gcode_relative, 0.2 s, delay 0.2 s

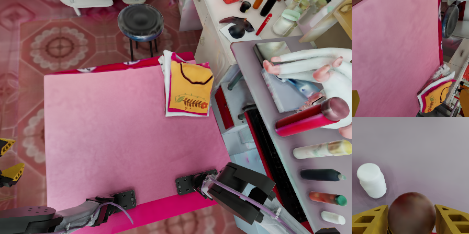R -226 -492 278, 0 -84 -54, -99 -9 14, 40. L 235 408 204, 66 -37 -65, 61 -25 75, 93. Camera 87 -19 776, 29 -17 -94, -22 -97 11

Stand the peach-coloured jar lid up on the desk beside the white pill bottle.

T1 G91 G1 X-4.0 Y-7.5 Z-12.8 A-0.9 B-2.4 C0.4 S0.0
